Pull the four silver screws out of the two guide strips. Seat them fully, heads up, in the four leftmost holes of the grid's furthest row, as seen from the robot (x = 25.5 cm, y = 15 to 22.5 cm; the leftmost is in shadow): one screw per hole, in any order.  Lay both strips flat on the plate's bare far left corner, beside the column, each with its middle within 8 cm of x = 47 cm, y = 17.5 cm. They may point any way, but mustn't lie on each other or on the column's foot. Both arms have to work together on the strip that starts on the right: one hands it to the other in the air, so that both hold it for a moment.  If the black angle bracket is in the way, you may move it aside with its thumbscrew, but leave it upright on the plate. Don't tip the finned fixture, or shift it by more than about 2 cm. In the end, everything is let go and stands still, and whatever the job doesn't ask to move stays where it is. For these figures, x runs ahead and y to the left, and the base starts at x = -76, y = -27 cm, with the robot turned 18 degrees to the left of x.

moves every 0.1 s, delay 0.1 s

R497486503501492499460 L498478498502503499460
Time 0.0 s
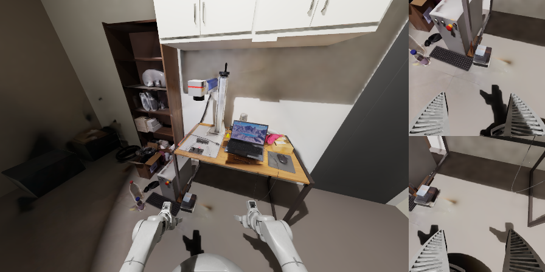C529 R569711348503586551600498497119e554607228 L450713348498587549600503499119e437607231 E500530

R493473506502485498460 L495457496504507499460
R495468505503482496460 L492449494505508499460
R497469504503481496460 L491450492505508499460
R497469505503481496463 L492450492505509499460
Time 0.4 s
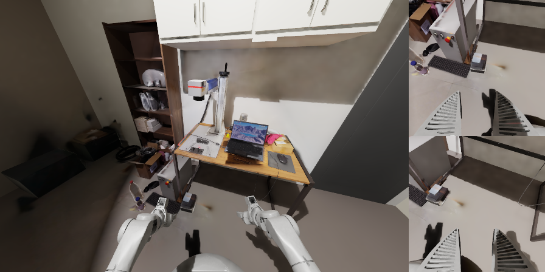C529 R565700351494584554598496517053e564607226 L448696348505584554599501490052e431604224 E500530

R498468505503481496486 L493450492504509500479
R496468505502481496500 L493450492504509500494
R496467507503482496500 L494449493505509499500
R495466509503482496500 L494449493505508499500
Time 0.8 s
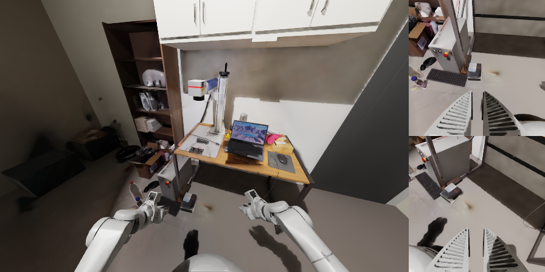C529 R563687353483582554590491543027e580606227 L445674346513580559598500478019e419598218 E500530

R492466508503481497500 L495450492504508499500
R493465509504481497500 L495450492504509499500
R493466508504481497500 L496450493505509499500
R492466508503481497500 L497450493505509499500
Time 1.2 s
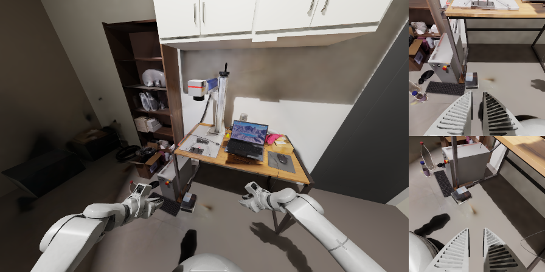C529 R560672356471581551573484566027e597600232 L442650344523574563594500466019e409590212 E500530

R493465508503481497500 L497450493505509499500
R493465509504481497500 L497450493505509499500
R492466508504481497500 L498450494504509499500
R494474506502485497500 L500471496502506500500e486485497
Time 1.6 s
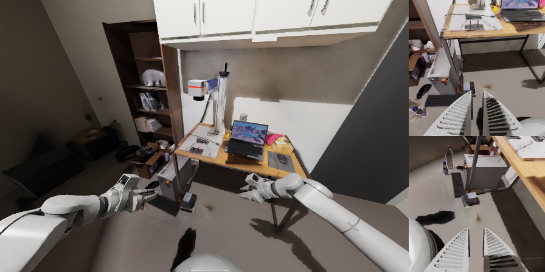C529 R557660359462580546555479581027e608593238 L440631342531569565590501456019e403584209 E500530

R497482505502490498500 L501492498e492491498
R497484504502492499500
R496485503501492499500
R497487504501493499500
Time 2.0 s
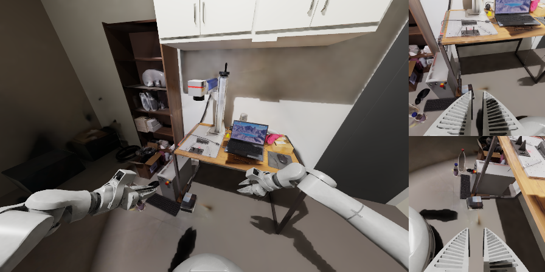C529 R555653361458580542542476588027e613588244 L440627341533569564588502453019e399580209 E500530

R496487503501493499500
R496486502501492499500
R496485503501491499500
R496486503501492499500 Le496494497
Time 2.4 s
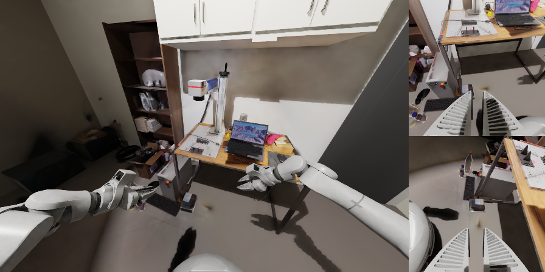C529 R554647362455580538532474591027e615585248 L440627341533569564588502453019e399580208 E500530

R497487503501493499500 Le496493497
R497487502501493499500 L499502500
R496486503501492499500
R496485503502492499500
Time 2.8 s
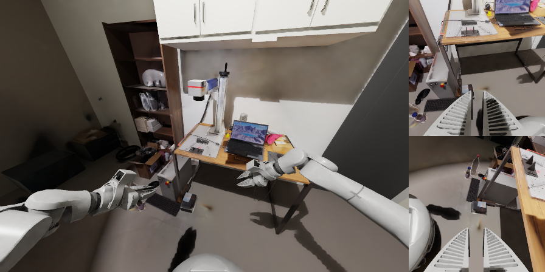C529 R553642363452581534521473594027e617582252 L440627341533569564588502453019e398579208 E500530

R497484504502492499500e508486512
R497487503501493499500e509485512
R500485506502493499500 Le496493497
R498486504501493499500 Le495492497
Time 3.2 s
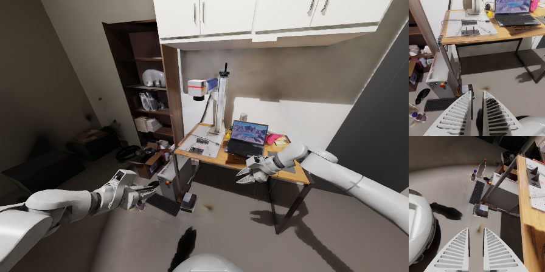C529 R551637364450581531511471595027e620578257 L440627342533569565588502453019e398578208 E500530

R497488502501493499500 L498501499
R498487504502494499500e506486510
R498490503501495499500e507485510
R501488506502496499500
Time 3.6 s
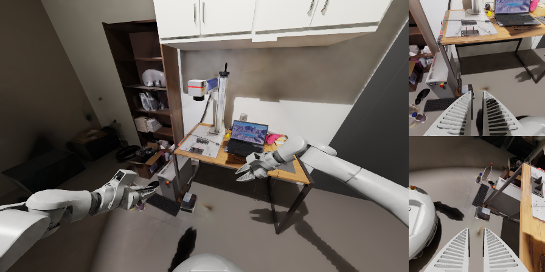C529 R550633364448581527502470595027e621575261 L440627341533569564588502453019e397577208 E500530

R500490504501496500500
R498493500500496500500 Le495492497
R497493501501496500500e504489507 Le495492497
R497494501501496499500e505488506
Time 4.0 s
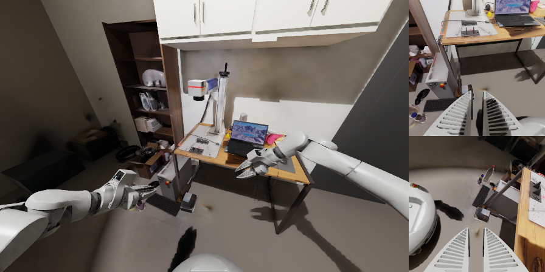C529 R550630365447581525496469595027e621572264 L440627342533569565588502453019e396576208 E500530

R502491505501498499500
R500492503501498500500
R498495500500497500500
R498497499 Le495492498
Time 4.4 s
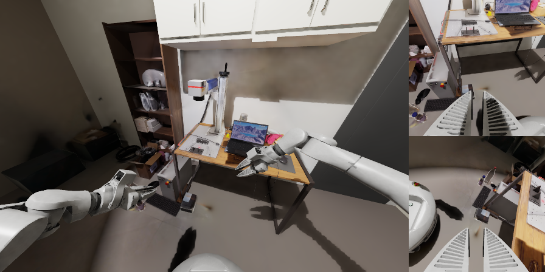C529 R550627366447581523492468594027e623569266 L440627341533569564588502453019e395575208 E500530

R498496501500498500500e504490504 Le494491498
R498497500500497499500e505489504
R502492505
R500494503501499500500
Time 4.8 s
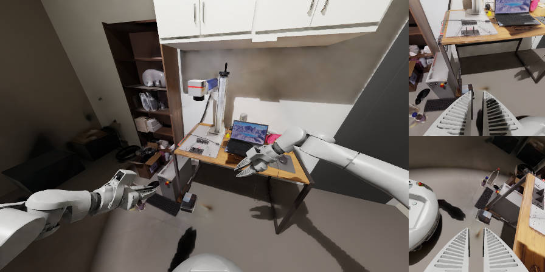C529 R549626366447582522489468594027e623567267 L440627341533569564588502453019e394573208 E500530

R500498499
R499498499500498500500 Le495491498
R499498499 Le494490498
R498498500500498500500e503493502
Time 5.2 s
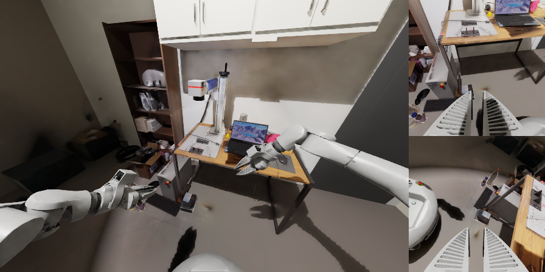C529 R549624367446582522488467594027e623566268 L440627341533569564588502453019e393572208 E500530

R498498499e503491502
R501493504502499500500
R500495502
R499498500500498500500
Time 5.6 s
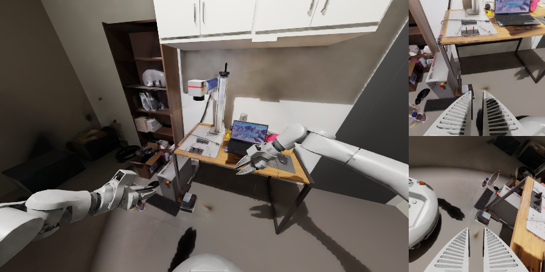C529 R549624367446582521486467593027e624565269 L440627341533569564588502453019e393571208 E500530

R499498500 Le495491498
Le495491498
Re502496500
R499501498e502496500
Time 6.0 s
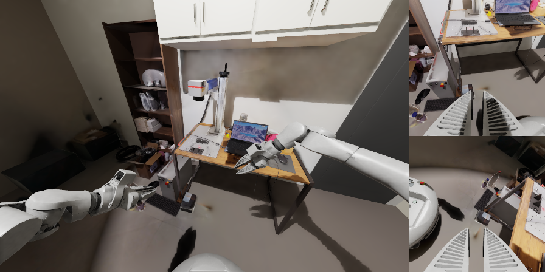C529 R549623367446582520485467593027e624564270 L440627341533569564588502453019e392569208 E500530

R500498501
hold
hold
B504504497
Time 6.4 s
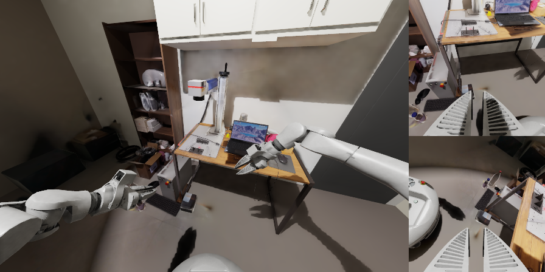C529 R549623366446582520484467593027e624564270 L440627341533569564588502453019e391569208 E500530

B507507494
B511511491
B514514489
B515515488
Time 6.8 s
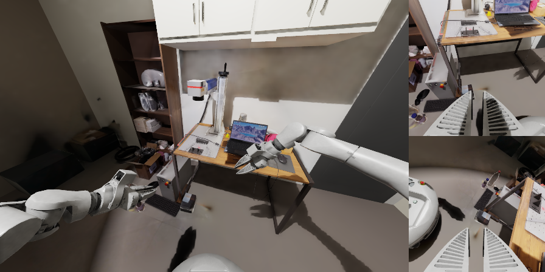C529 R549623367446582520485467593027e624564270 L440627342533569564588502452019e391569208 E500530

B515516488
B515516488
B515516488
B516516488
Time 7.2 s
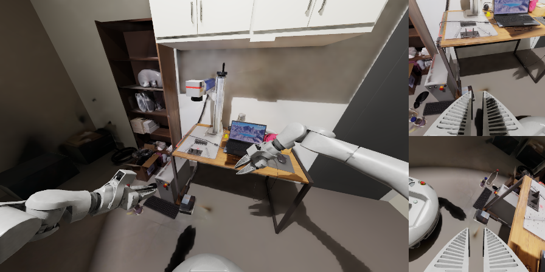C530 R546626370446582520484467593027e622566274 L437629344533569565588502453019e390571210 E500530

B516516489
B516516489
B516516489
B516516488
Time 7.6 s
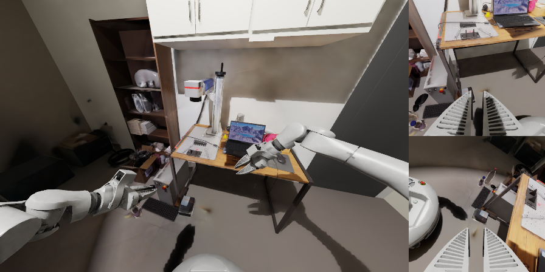C530 R548628367445582519482467593027e626568272 L440632340532569565589502455019e395574204 E500530

B516516488
B515516488
B515516488
B515516488
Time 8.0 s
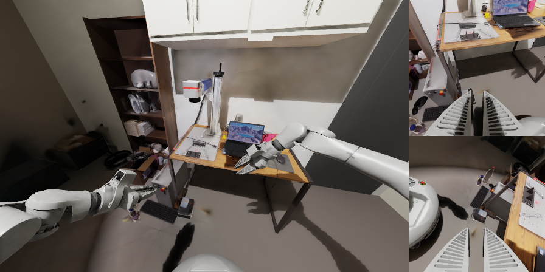C530 R545631373446582519483467593027e622571277 L437634346532569565589502454019e390576212 E500530

B515516488
B516516488
B516516488
B516516488
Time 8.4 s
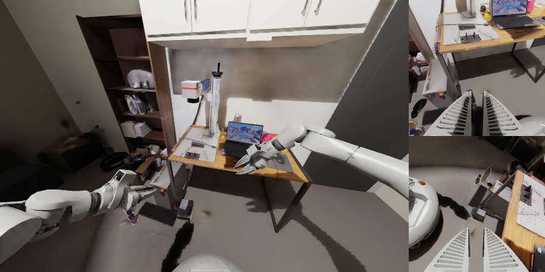C530 R545628369446582519483467593027e622568273 L437632343533569565589502454019e390574208 E500530

B516516488
B515516488
B515516489
B515516489
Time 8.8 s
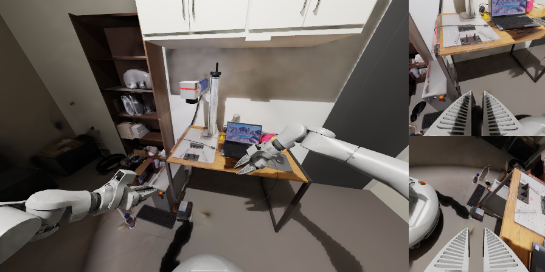C530 R549627371446582519483467593027e625567276 L440630344532569565589502454019e394572210 E500530

B515516488
B516516488
B516516488
B516516488
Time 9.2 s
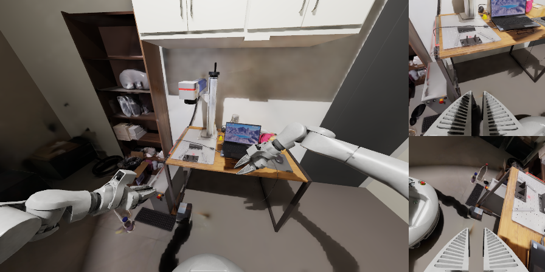C530 R546627370446582521486467593027e620567272 L436630346534569564588502452019e387572213 E500530

B516516488
B515516489
B515516489
B515516489
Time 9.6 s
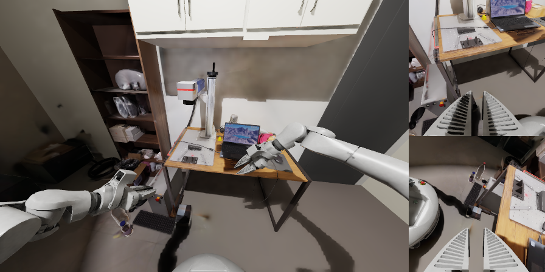C531 R543633369446582520484467593027e619573272 L434636343533569565588502453019e387578209 E500530

B515516488
B515516488
B515516488
B515516488
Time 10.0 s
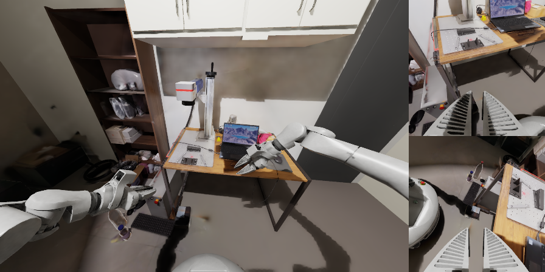C530 R542627371446582519483467593027e619568275 L434631344532569565589502454019e387573210 E500530

B516516488
B516516488
B516516488
B515517488
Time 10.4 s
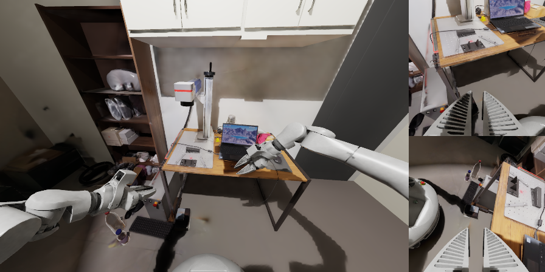C531 R548629369446582520484467593027e624570272 L439633343533569565588502453019e391575209 E500530

B515517488
B515517488
B515516488
B515516488
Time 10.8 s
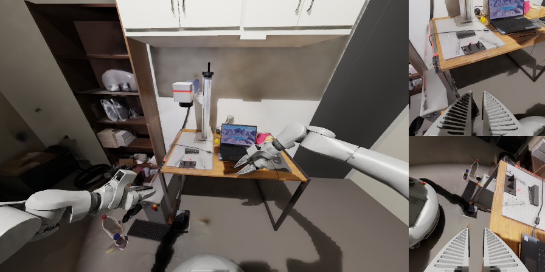C530 R547627371446582519483467593027e624568276 L438631344532569565589502454019e393573209 E500530

B515516489
B515516489
B515516489
B516516488
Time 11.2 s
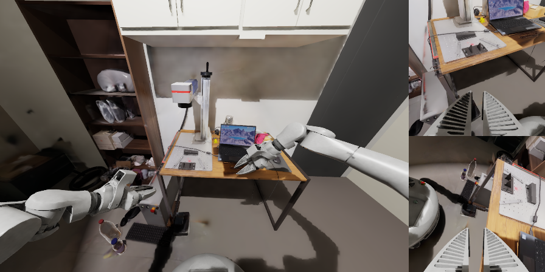C530 R547625372446582519483467593027e623565276 L438629345532569565589502454019e392571210 E500530

B516516488
B516516488
B515517488
B515517488
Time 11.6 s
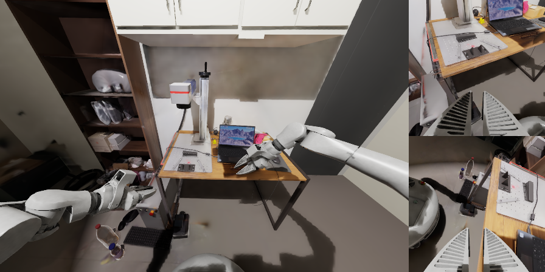C530 R546628371446582519483467593027e623568275 L438631344533569565589502454019e391573210 E500530

B515517488
B515516488
B515516488
B515516489
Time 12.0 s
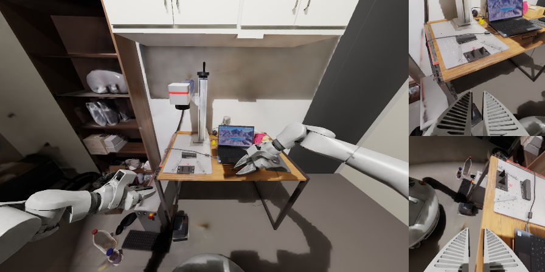C530 R547628370446582519483467593027e624568274 L439631343532569565589502454019e393573208 E500530

B515516489
B515516488
B515517488
B515517488
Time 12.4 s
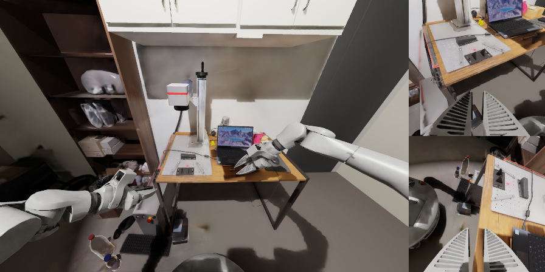C529 R543624371446582519483467593027e620565275 L435628344532569565589502454019e388570209 E500530

B515517488
B515516488
B515516488
B515516489
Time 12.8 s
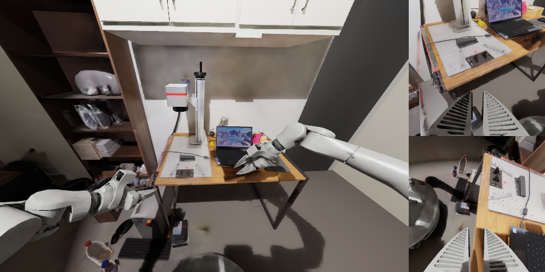C530 R547626371446582519483467593027e623567275 L438630344532569565589502454019e392572210 E500530

B515516489
B515516489
B515517488
B515517488
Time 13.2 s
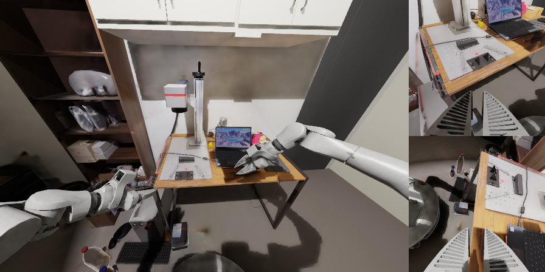C530 R546627368446582519484467593027e622567272 L437631341533569565589502454019e390572207 E500530

B515517488
B515516488
B515516488
B515516488
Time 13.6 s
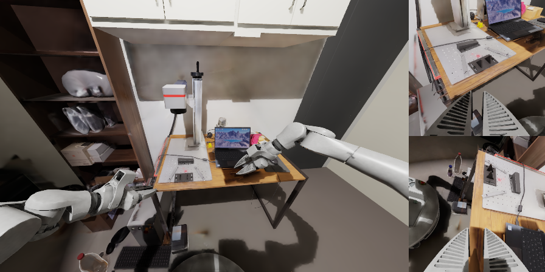C530 R545627371446582519483467593027e622567276 L437630344532569565589502454019e391572210 E500530

B515516488
B515517488
B515517488
B515517488
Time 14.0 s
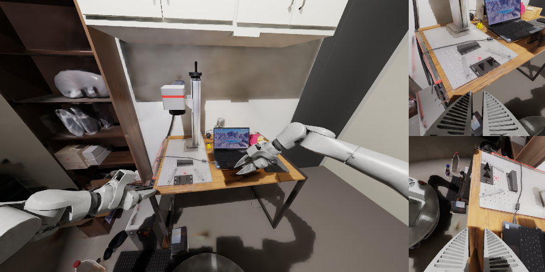C530 R545627376446582519483467593027e622567280 L437630350532569565589502454019e390572215 E500530

B515517488
B515516489
B514516489
B514516488
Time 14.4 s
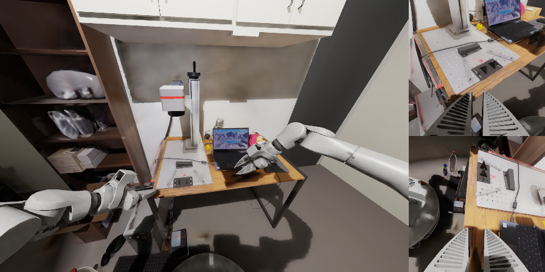C530 R546626371446582519484467593027e622566275 L437630345533569565589502454019e390571210 E500530

B514516488
B515516488
B515517488
B515517488
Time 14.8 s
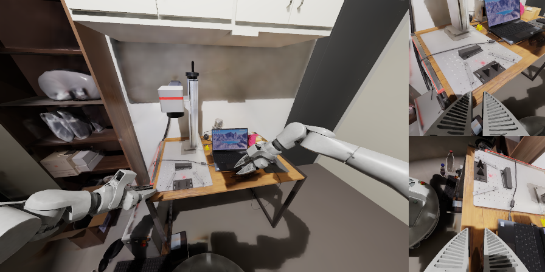C529 R548626372446582520484467593027e624566275 L439629346533569565588502453019e392571211 E500530

B515517488
B515517488
B515516488
B515516489
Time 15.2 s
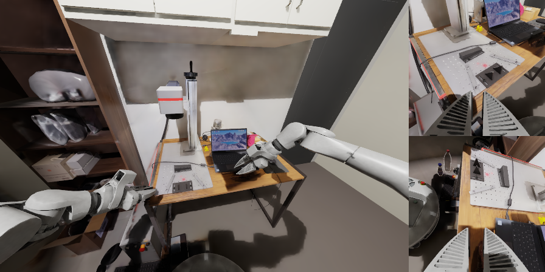C530 R544629369446582520484467593027e620570272 L435633343533569565588502453019e388575208 E500530

B511513492
B507509496
B504506498
hold
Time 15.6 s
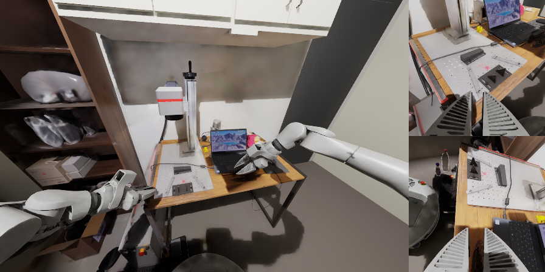C530 R545627369445582519482467593027e623568274 L437631341532569565589502455019e392573206 E500530

hold
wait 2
L504501503500501499500e500502504
L513507511500506499500e497508518
L524513521499512499500e494514537
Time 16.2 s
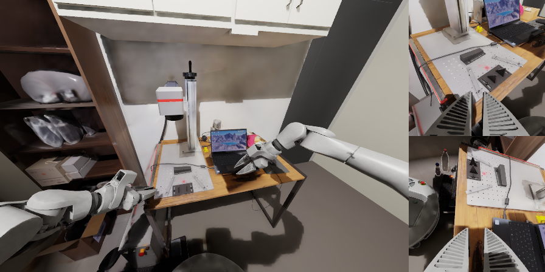C530 R543626370445582518482467593027e621566275 L436630342533569564589501454019e390572208 E500530

L528517527497515501500e492515554
L524520530496517504500e491510564
L514523528495518507500e492503566
L501522524494517510500e493496563
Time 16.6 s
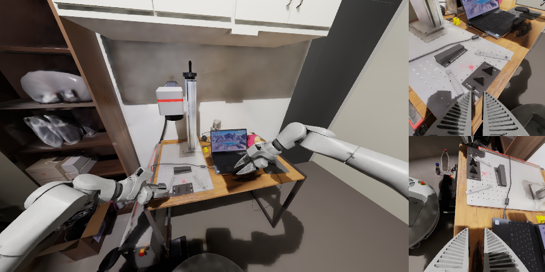C530 R543625370445582518482467593027e621566275 L448642349545574549575498434019e387576228 E500530

L489518520493513511500e495490555
L481511516495509510500e496488542
L483504512497505507500e497491525
L492500507499502503500e499496511
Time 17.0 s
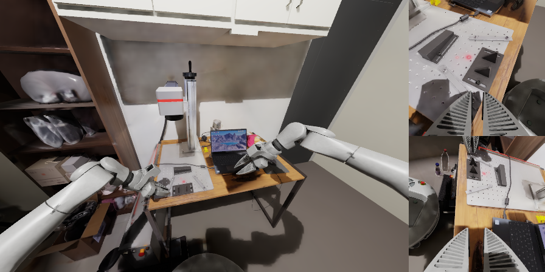C530 R543625370445582518482467593027e621566275 L445651353542585533563500422019e385574247 E500530

L498497504
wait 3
L499500501
L499501501
L500502501
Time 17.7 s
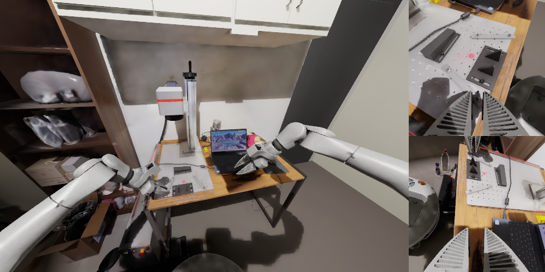C530 R543625370445582518482467593027e621566275 L443650355541585533562501422019e385573249 E500530

L500503501
L500503501501500501494
L500503501501500501494e497495500
L502503499e497494501
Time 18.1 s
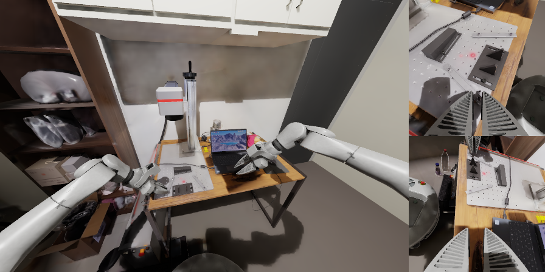C530 R543625370445582518482467593027e621566275 L443651355540585533562502422014e385573250 E500530

L500503499
L501503499
L501503499
L501503499
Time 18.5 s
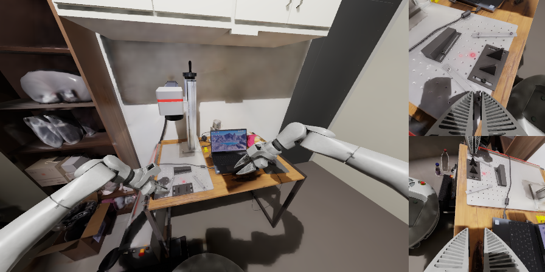C530 R543625370445582518482467593027e621566275 L443652356539586534562502422013e385572250 E500530

L501504499
L501504498
L501504498
L501504499
